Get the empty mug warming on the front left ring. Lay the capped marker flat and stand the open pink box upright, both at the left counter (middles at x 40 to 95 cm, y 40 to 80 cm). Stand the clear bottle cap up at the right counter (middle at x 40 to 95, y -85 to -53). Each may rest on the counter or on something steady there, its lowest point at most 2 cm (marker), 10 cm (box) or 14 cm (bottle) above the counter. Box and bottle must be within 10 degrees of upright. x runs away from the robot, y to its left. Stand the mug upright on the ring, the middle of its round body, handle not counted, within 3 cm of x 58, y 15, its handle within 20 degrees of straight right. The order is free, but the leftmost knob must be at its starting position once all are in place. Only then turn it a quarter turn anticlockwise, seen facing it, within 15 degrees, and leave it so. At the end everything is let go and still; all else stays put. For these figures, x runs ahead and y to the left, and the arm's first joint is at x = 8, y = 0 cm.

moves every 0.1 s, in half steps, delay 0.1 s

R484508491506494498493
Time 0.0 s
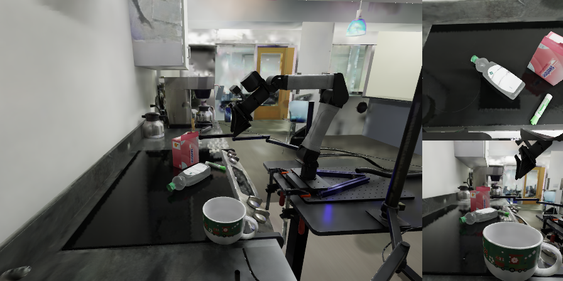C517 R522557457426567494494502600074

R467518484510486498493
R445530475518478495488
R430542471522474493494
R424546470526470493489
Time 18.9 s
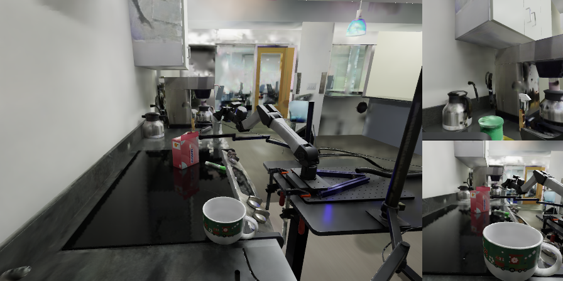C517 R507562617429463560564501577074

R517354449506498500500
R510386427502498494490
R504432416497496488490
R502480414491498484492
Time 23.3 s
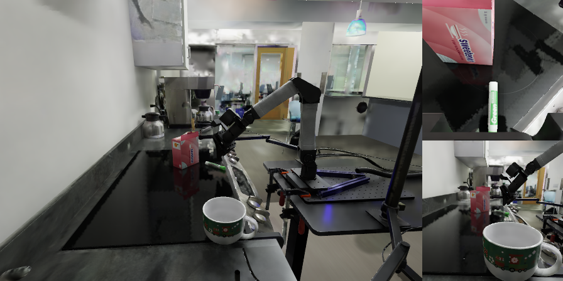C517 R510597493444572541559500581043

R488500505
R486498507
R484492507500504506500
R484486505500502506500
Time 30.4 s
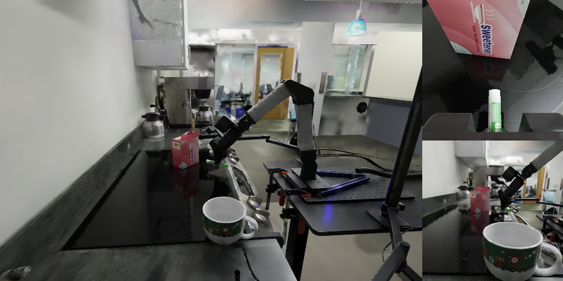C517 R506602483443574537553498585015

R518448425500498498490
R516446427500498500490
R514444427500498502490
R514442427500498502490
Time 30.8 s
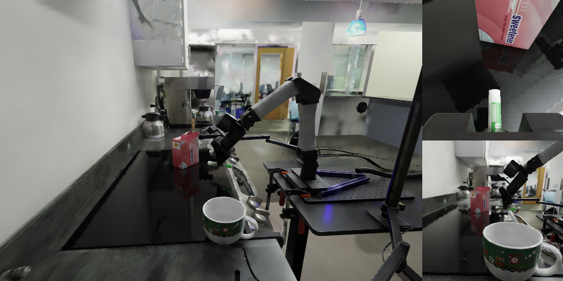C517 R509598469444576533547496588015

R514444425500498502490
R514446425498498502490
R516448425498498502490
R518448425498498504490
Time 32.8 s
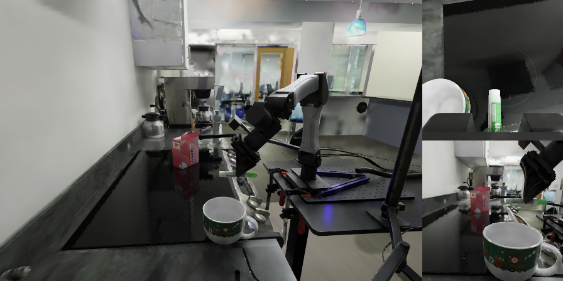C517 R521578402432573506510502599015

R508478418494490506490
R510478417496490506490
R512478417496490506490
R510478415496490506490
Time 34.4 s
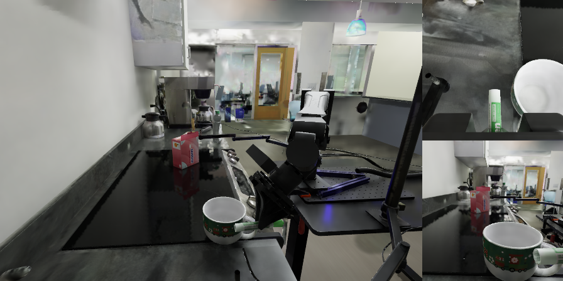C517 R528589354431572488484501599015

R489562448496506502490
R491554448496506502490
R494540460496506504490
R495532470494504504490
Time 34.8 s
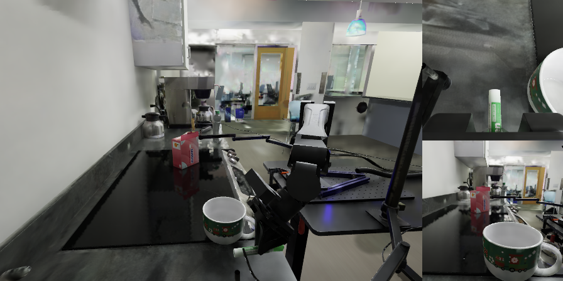C517 R528601348432573490484499599015

R495526478494504504490
R493524480492504504490
R493530482494504504490
R497534486
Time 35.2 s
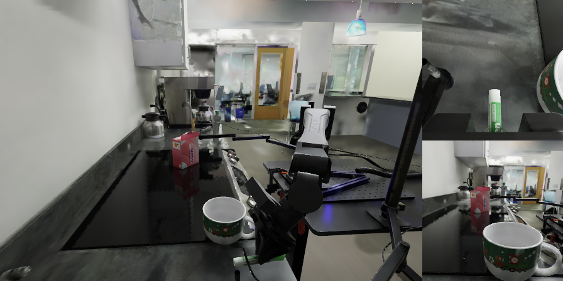C517 R527604346432572489485500599015

R498534492
R500534494
R500534494
R500534494
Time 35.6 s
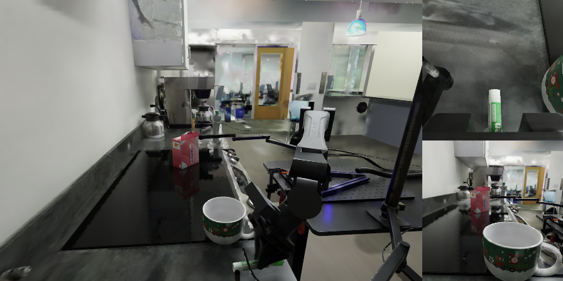C517 R527607345431572489485501599015

R502534496
R502528496
R502522496
R500518494
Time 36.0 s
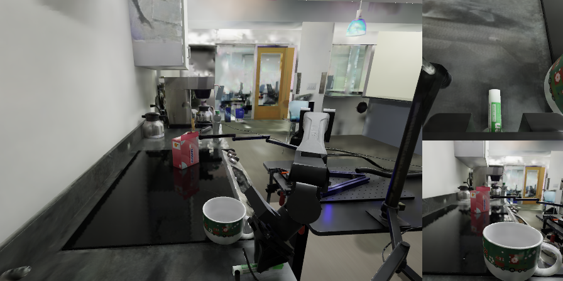C517 R527609345431572489485500599015

R500516494
R502516496
R502518496
R502514496
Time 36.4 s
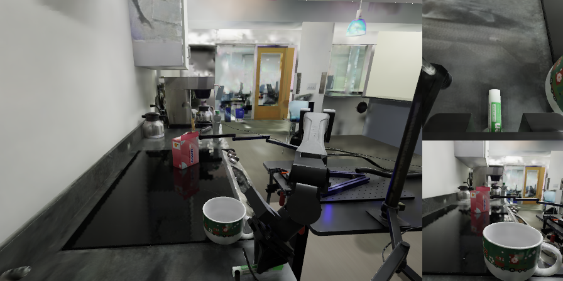C517 R527610344431571489485501599015

R502510498
hold
hold
hold
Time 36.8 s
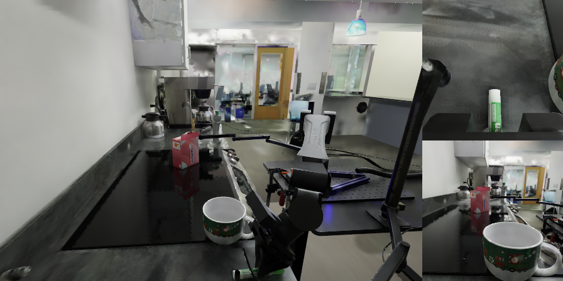C517 R527612344431571490486501599015

hold
hold
R500498502502500498527
R500498502500500500527
R500498502500500500525
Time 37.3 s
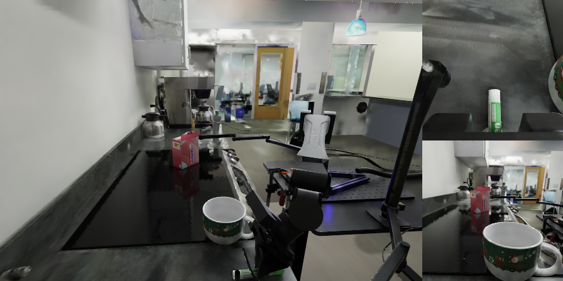C517 R527612344430571490486501599037

hold
hold
hold
hold
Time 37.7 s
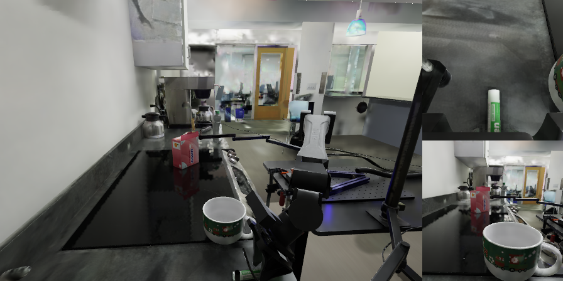C517 R527612344431571490486501599042

hold
R508480502
R516460501
R514434503
R512408505500502504500
R486382509495504510500
R459364512491508516500
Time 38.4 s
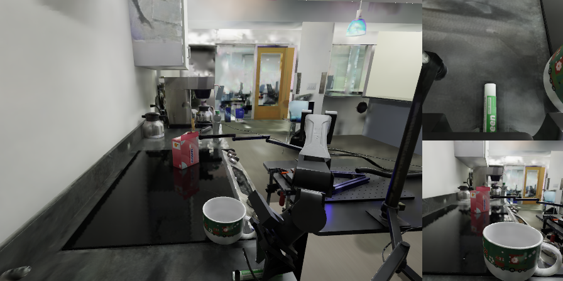C517 R529611346432573493486497599042

R451358518487510521500
R451360520485510523500
R453368530487510523500
R456370532487508523500
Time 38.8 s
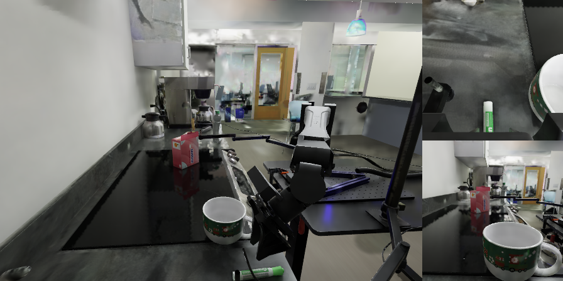C517 R524596347426567492491501600042

R458390542493512520500
R459410552497514516500
R466434546499512512500
R470458548502514506500
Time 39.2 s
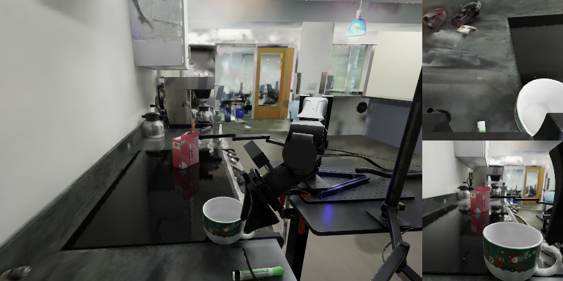C517 R517583353420559496498504600042

R476472545506514504500
R478478543506514502500
R480478537504514502500
R481478527500510502500
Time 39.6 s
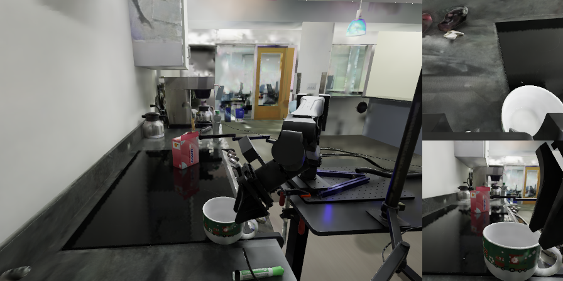C517 R514583358419559502503500600042

R483486519500508502500
R487494513500508502500
R487500511500508502500
R486504509500508500500
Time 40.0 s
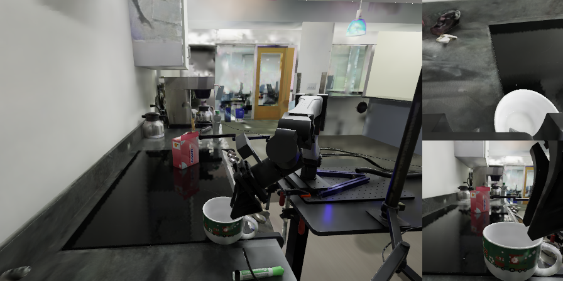C517 R512582360419558505507500600042

R484510507500508500500
R484510507500506500500
R488508507
R490504504
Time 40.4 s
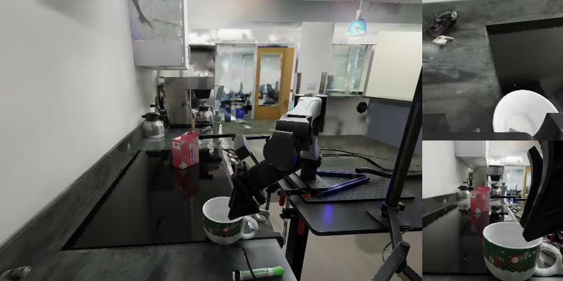C517 R511583361419558507509501600042

R492502504
R492502502
R494502502
R494500502
hold
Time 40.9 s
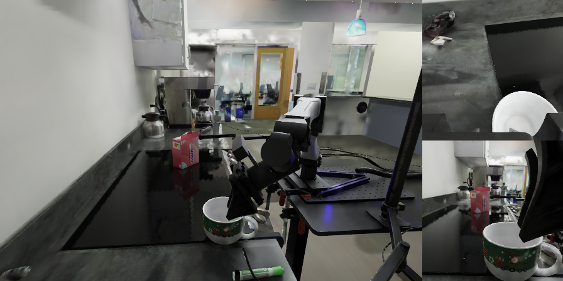C517 R510583362419558508510500599042

hold
hold
hold
hold
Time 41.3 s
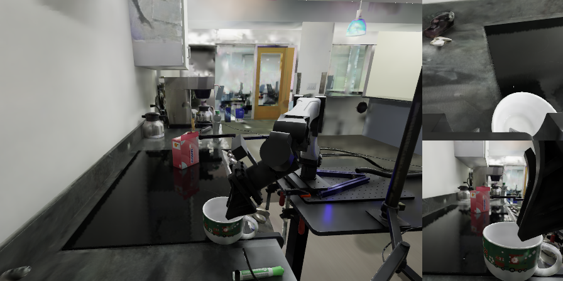C517 R510583362419558508510500599042

hold
R494514500500502500500
R488526501500504500500
R478542501500506500500
R472548501498508500500
R474540497496506502500
R476528495494506504500
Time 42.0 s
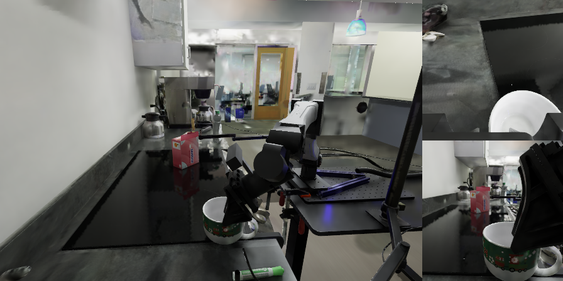C517 R507591364421559513514497599042

R478516491492504504500
R482514491494502504500
R484518491494502504500
R488512493494500504500
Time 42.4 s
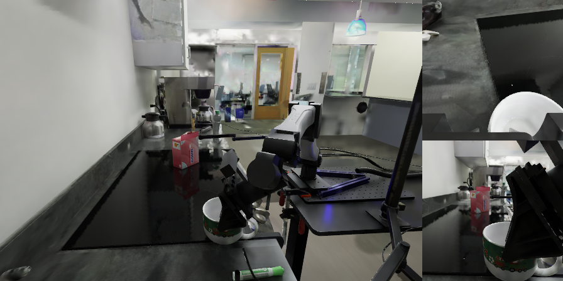C517 R505594364420559514515498599042

R488510493
R488514495
R488520499
R490524500
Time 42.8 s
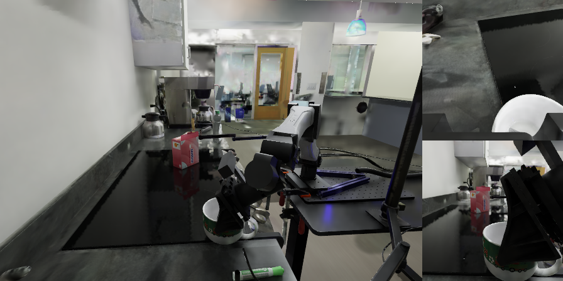C517 R503594362419558512516502599042

R494526502
R500524500
R502520500
R502518498
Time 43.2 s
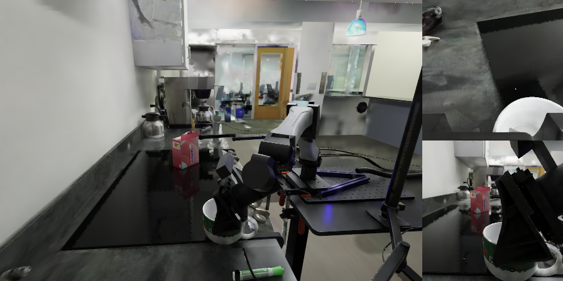C517 R502595363419557512517502599042

R502518498
R502516500
R502512500
R502506498
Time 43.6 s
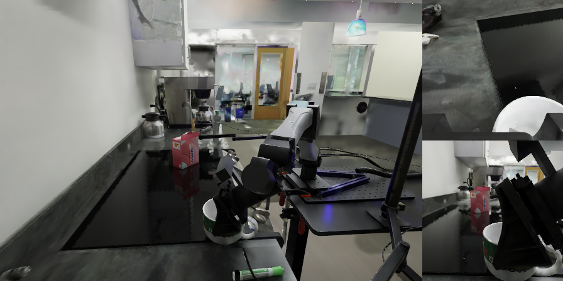C517 R502597363419557513516501599042

hold
hold
hold
hold
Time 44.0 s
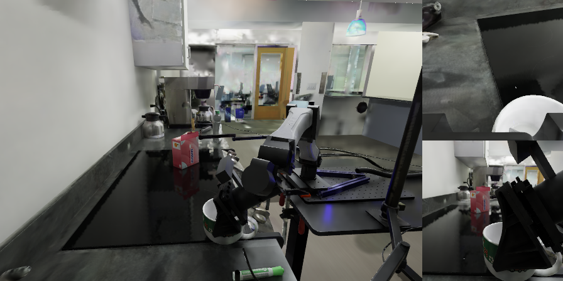C517 R502597363419558512516501599042

R502498498500500498460
R502498498500502500460
R500498500500502500473
R500496500500502500491
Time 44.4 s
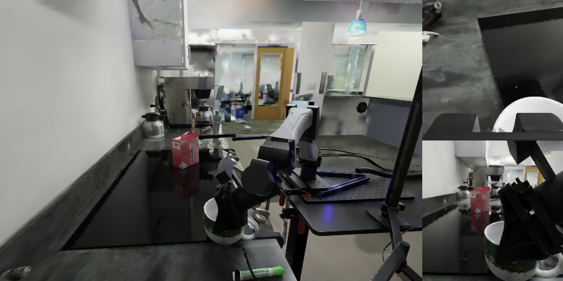C517 R502597363419558512515500599009

R500498500500502500491
R500498500500502500491
hold
hold
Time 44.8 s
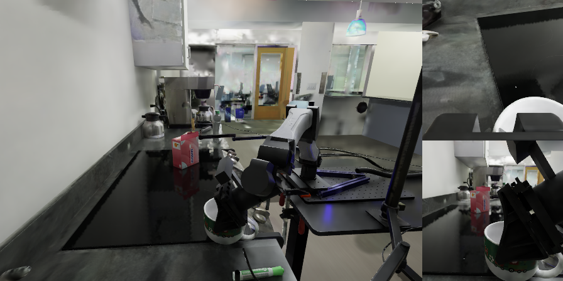C517 R502597363420558513515500599009

hold
hold
hold
R498478500500496500491
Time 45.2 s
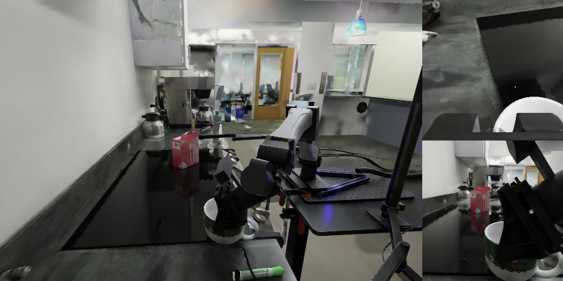C517 R502597363420558513516500599009

R498458502500494500491
R498450502500478500491
R500444502498460500491
R498442506498448502492
